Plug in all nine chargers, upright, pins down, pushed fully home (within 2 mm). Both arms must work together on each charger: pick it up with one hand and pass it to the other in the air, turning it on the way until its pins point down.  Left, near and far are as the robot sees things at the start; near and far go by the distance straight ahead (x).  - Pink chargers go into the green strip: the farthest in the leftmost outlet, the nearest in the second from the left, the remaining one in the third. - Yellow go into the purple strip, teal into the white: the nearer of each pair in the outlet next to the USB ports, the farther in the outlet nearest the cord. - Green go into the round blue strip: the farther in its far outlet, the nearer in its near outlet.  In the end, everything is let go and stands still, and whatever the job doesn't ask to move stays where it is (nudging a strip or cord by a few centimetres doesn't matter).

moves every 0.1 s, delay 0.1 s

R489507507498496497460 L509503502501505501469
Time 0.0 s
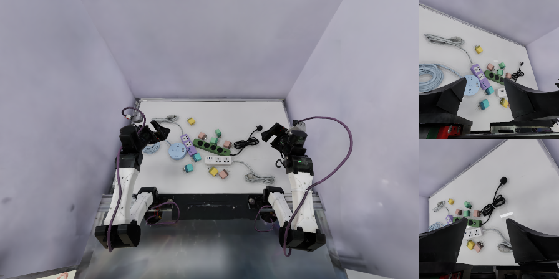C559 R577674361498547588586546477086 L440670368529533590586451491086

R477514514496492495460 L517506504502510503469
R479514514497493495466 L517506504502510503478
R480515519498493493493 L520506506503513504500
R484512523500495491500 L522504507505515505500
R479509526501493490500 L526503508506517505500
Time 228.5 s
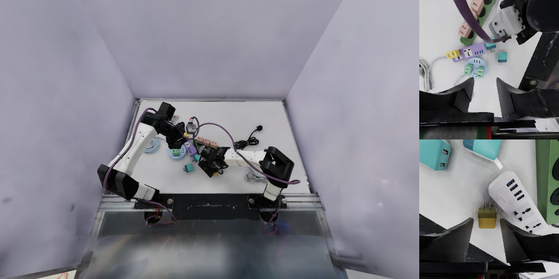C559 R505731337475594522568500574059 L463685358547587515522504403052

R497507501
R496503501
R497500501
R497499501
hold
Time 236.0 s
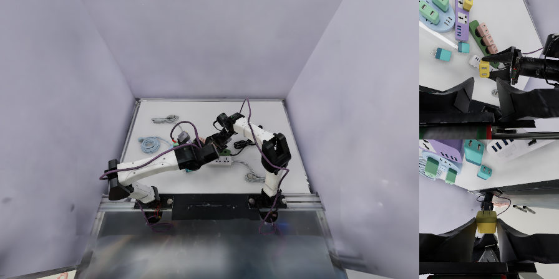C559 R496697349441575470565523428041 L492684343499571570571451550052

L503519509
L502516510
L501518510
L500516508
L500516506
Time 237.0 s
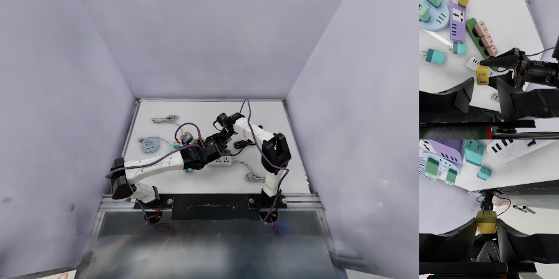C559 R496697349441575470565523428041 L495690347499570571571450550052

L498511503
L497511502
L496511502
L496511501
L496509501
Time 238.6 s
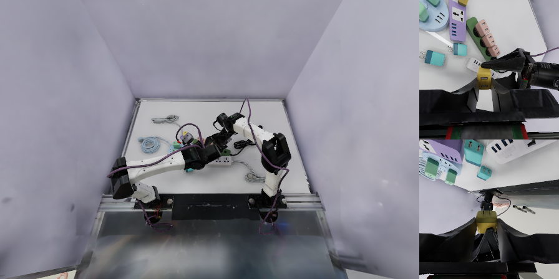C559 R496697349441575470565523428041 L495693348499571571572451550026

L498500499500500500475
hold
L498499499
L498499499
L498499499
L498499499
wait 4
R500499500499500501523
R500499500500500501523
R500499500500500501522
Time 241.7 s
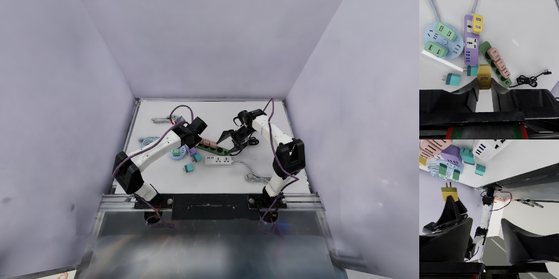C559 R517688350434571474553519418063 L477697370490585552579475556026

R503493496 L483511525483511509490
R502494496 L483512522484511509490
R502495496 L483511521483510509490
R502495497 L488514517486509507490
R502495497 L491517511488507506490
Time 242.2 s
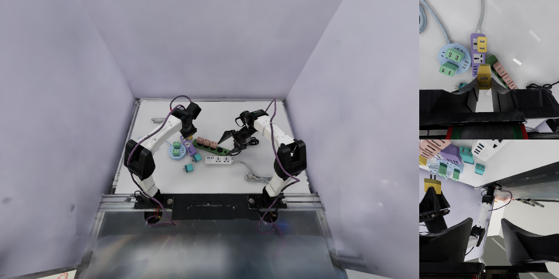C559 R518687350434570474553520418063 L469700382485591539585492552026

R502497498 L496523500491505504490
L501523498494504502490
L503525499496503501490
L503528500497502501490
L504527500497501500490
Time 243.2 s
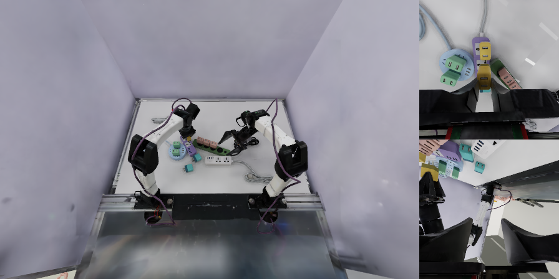C559 R518686349433570475554521418063 L468709382483592535587497549026

L503523500
L503520501
L503517501
L503515501
L503514500
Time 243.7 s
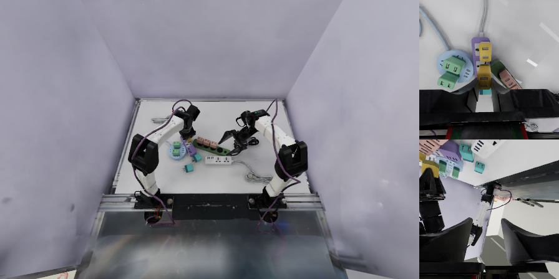C559 R518686349433570475554521418063 L468711383483592535587497549026

L503514499497501501490
L502513499497501501490
L501508498
L501502499
L501498500
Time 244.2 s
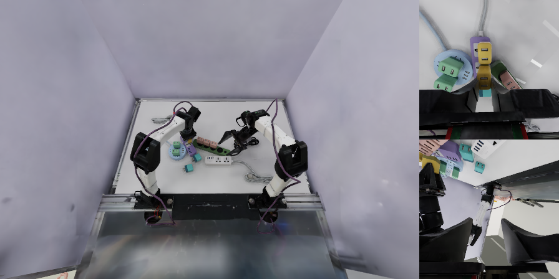C559 R518686349433570475554521418063 L468715382483593532587499549026

L501498500
L501498500
L501498500
L501498500
hold
L501498500
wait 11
L501499500
L503500501
L502500501
L502500501
L502500501
L502500501
hold
hold
hold
hold
hold
hold
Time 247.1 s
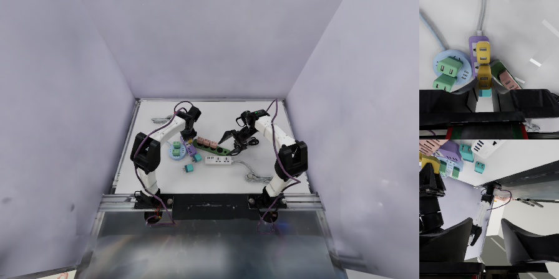C559 R518686349433570475554521418063 L469715383483593533588499548026

hold
L500503500
L500505500499500501490
L499507499498500501490
L499509499497500502490
L499509499497500502490
L499509499
L498509498498500502490
L498508498498500502490
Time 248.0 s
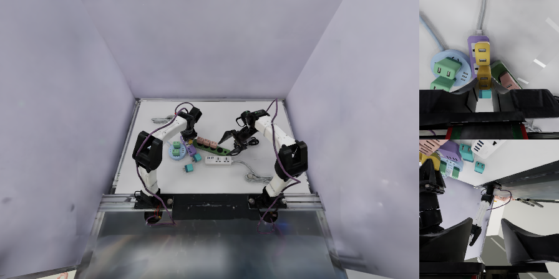C559 R518686349433570475554521418063 L469718383482594530588501548026

L498510498497500502490
L498511498497500502490
L498511498497500502490
L498510498497500502490
L498512497496500502490
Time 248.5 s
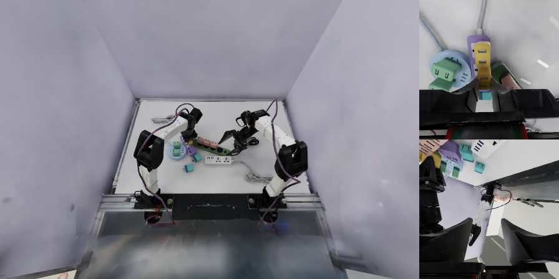C559 R518686349433570475554521418063 L469720383481594529588503548026

L498514496496500502490
L500500500500500500490
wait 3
L500505499
L499509499499500500490
L499513498
L499514498
L499517497497500501490
L498520495496500502490
L497524494495500502490
L496527492494500503490
L496527492494500503490
L495530490493500503490
L494533488492500504490
L494534488492500504490
L493536486491500504490
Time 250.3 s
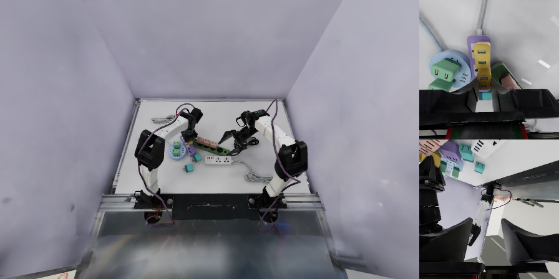C559 R518686349433570475554521418063 L469721383480594528588505548026

L493537485490500504490
L492536484490500504490
L491539482489500505490
L491539482489500505490
L491538483489500505490
L491538483489500505490
L491538483489500505490
L491538483489500505490
L491538483489500505490
L491538483489500505490
L491538483489500505490
L491538483489500505490
L491538483489500505490
R500500500500500500506 L494525488493500503490
R500500500500500500506 L497511494496500502490
R500500500500500500505 L500497499499500500490
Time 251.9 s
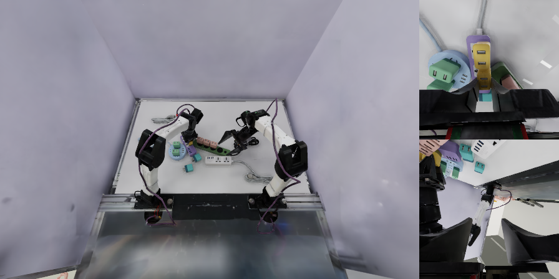C559 R518686349433570475554521418068 L469721382479594528588505548026

L500498499
hold
hold
L500499500500500500522
L500499500500500500522
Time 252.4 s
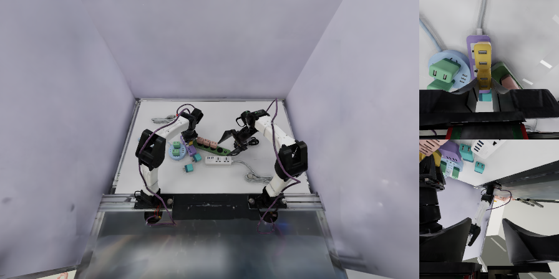C559 R518686349433570475554521418069 L469721383479594527588505548026

L500499500500500500521
hold
hold
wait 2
L499495499
L499489499
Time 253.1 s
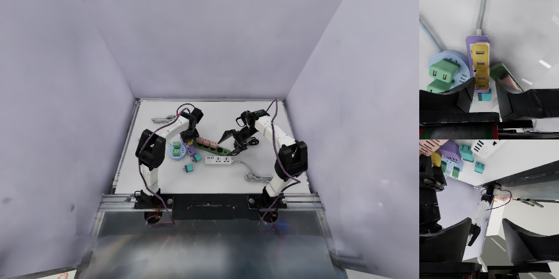C559 R518686349433570475554521418069 L469721383479594528588505548047

L499478499
L499469499
L503463489
L506461479501500500500
L505469477
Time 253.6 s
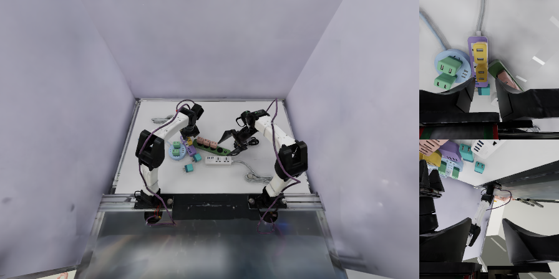C559 R518686349433570475554521418069 L471712383479594528588505548047

L508483470502500500500
L510494469505499499500
L512505464506499499500
L513514464506499499519
L515515472508499498519
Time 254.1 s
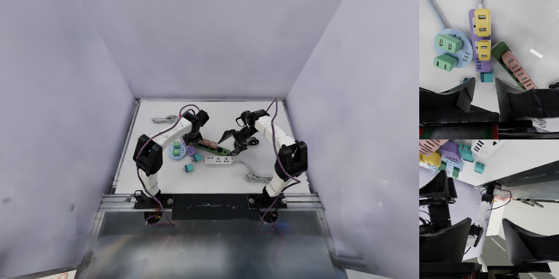C559 R518686349433570475554521418069 L476712368479594527589507545053

L512513482509497497513
L510510487509497497500
L505503495508497497500
L502503499507497497500
L499504502506497498500
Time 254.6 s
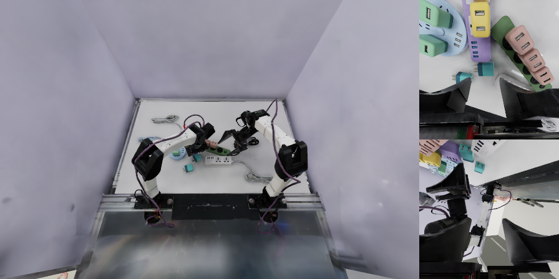C559 R518686349433570475554521418069 L481718361480593530589505545066

L499506501505498498500
L498506500505499499500
L499506500504500499500
L498506499504500499500
L498506500504500499500
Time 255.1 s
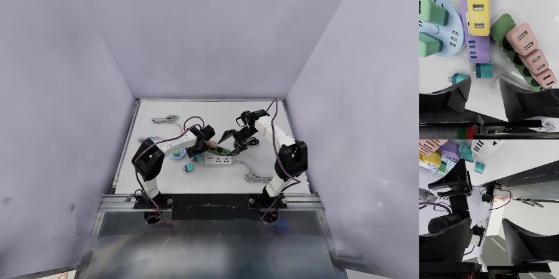C559 R518686349433570475554521418069 L481722360480593531589503546066

L498507500504499500500
L498503500504499500500
L498501501504499500500
L496501500
L495501500
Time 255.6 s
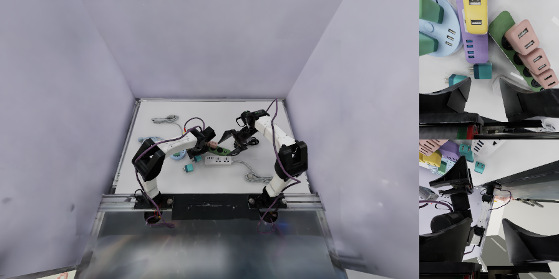C559 R518686349433570475554521418069 L482723360481593533588501547066

L494501500
L495500500
L496499500
L498496501
L500495501
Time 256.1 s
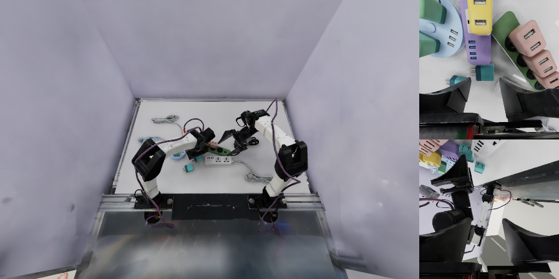C559 R518686349433570475554521418069 L480724360480592533588502547066

L500496501
hold
hold
L500502499
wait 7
L499507500
L499511501499501500500
L499511501
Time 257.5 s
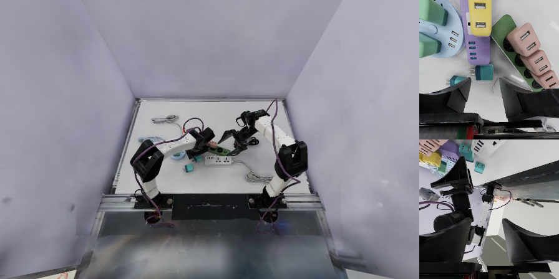C559 R518686349433570475554521418069 L480724360480592535588501547066

L500512502
L502512502
L501514501
L501513501
L501514501
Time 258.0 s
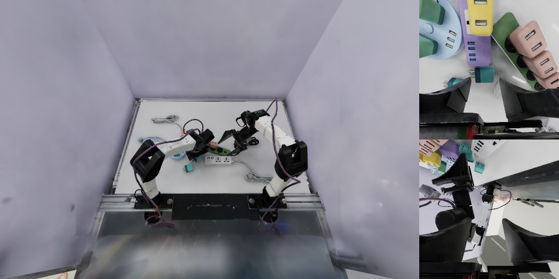C559 R518686349433570475554521418069 L480726360481591536588499547066

L501516501
L500515500
L500512500
L500509500
L500507500
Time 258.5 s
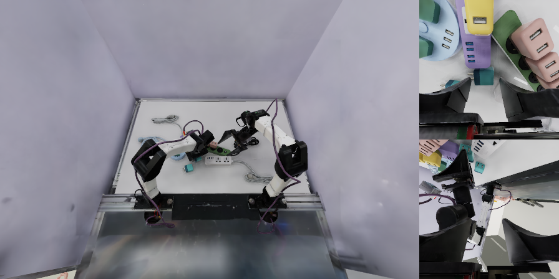C559 R518686349433570475554521418069 L481728360482591536588499547066

L500508500
L499507500
L499507499
L500504499
hold
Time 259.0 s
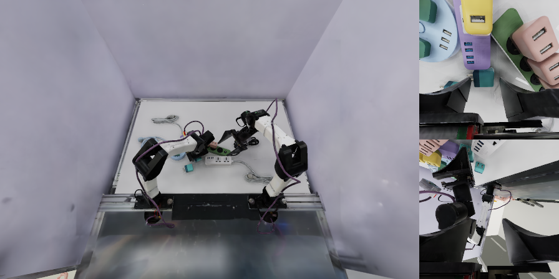C559 R518686349433570475554521418069 L481730360481592535588501547066

hold
hold
L500501500
L500502500
L499502500499499499460
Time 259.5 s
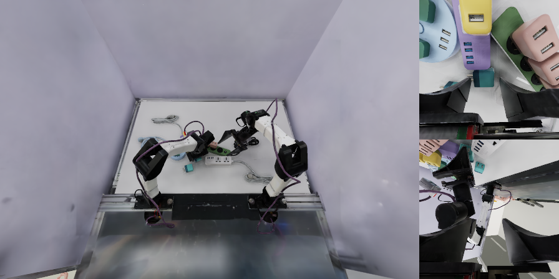C559 R518686349433570475554521418069 L481730360481592535589501546066

L499502500499499499460
L499501500499499500460
L498501500499499500460
L498501500499499500460
L498501500499499500460
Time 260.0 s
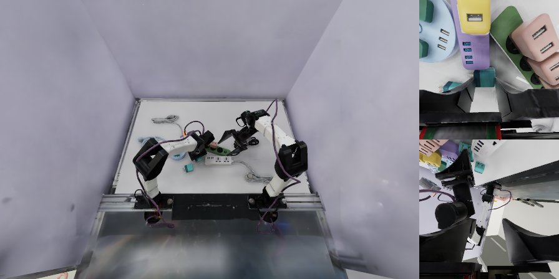C559 R518686349433570475554521418069 L481730360481592535589501546045

L498493500
L498485500
L499471500501499499490
L501456501
L503453503504500498490
L506444506510499494490
L506439507516498491490
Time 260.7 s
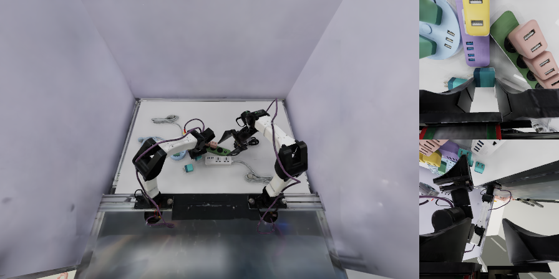C559 R518686349433570475554521418069 L481724361481592534589501546045

L505446506516498491490
R491500510501499501500 L507447511520497490490
R482500520502497502500 L509450513523496489490
R473499531504496503500 L509454514525495489490
R468496536505496505500 L509455515526494488490
